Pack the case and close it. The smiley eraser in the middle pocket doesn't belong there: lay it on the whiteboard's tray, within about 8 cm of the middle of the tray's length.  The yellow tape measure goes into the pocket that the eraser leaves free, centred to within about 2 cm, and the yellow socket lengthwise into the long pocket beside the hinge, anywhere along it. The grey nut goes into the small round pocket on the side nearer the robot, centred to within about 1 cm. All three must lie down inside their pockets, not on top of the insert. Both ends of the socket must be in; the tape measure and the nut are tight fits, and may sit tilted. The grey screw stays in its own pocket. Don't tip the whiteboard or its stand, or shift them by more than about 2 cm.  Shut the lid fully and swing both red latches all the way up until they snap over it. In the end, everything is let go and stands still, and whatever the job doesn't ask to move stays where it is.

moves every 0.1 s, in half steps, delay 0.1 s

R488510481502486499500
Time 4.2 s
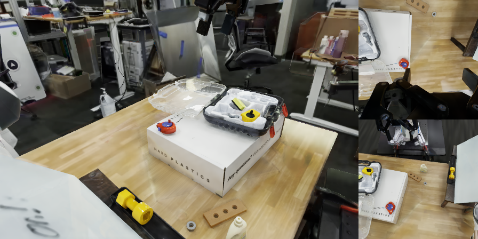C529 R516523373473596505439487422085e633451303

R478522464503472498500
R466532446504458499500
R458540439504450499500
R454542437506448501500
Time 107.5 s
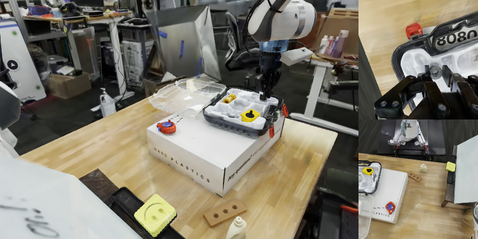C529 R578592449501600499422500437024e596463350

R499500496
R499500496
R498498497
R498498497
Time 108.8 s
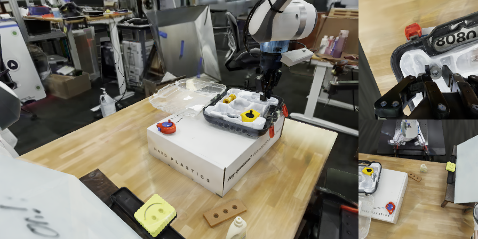C529 R578592449500600500422500437024e596463350

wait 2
R500504503
R500506503
R500508503
R500510503
R501512504
R499512506
R499512506
R499514506
R500512507
R500512507
R500512507
R500512507
R499512506
R499510506
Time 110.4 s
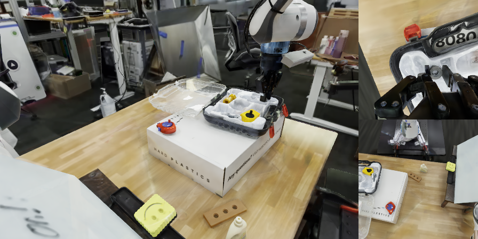C529 R578593448500600500422499437024e596463350

R499508506
R501506504
R500504503
R500504503
R501504504
R500504503
hold
R501500502
R501500502499500498515
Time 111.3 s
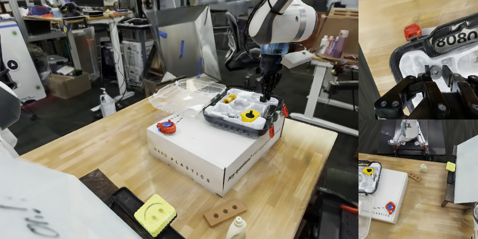C529 R578593449500600500422500437024e596463350

R501500502499500498515
R501500502499500498515
R498500501499498498508
R497496502
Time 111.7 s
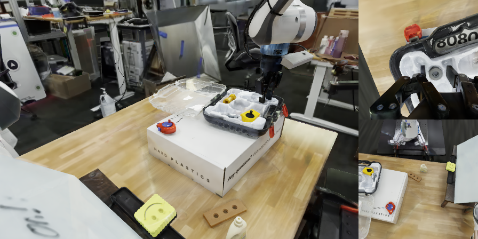C529 R578595448500600499422500437039e595464351

R496492505
R498488504
R500490500
R500492497
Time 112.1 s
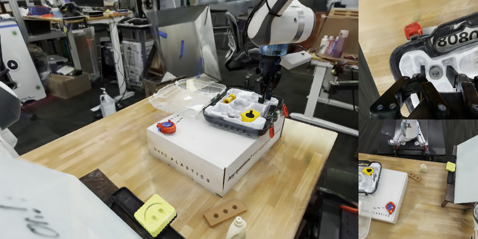C529 R577594449500600500422500437038e595464351

R502496493
R502496493
R502496493
R502496493
R504496495
R502496496
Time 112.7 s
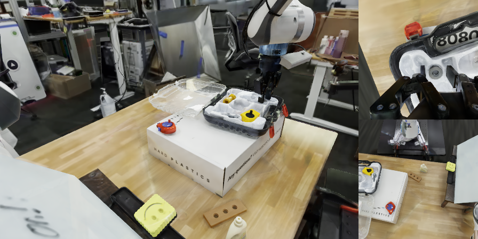C529 R577594449500600499423500437038e595464351

R503496498
R503496498
R503498498
hold
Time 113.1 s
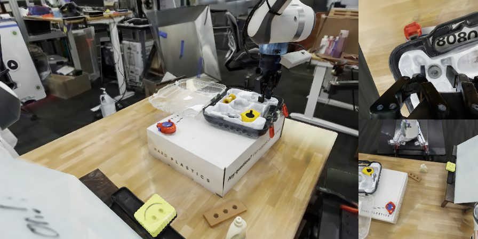C529 R577593449500600499423499437038e595464351

R503500498
R503502498
hold
hold
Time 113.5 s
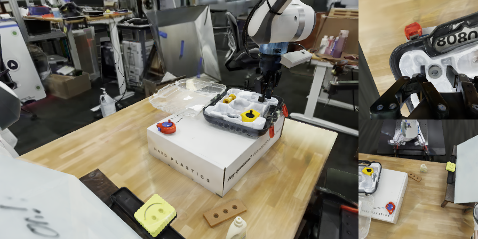C529 R578593449500600499423500436038e596463350

hold
R508480494496494495500
R517456492493486490500
R542456483487476487500
R561462478485472484500
R560478479486474485500
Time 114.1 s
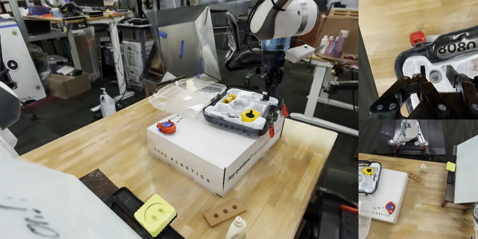C529 R583589446507600494429501429038e597462349

R569490478485474484504
R567498476485472484500
R557500479487476487500
R543514484494480495500
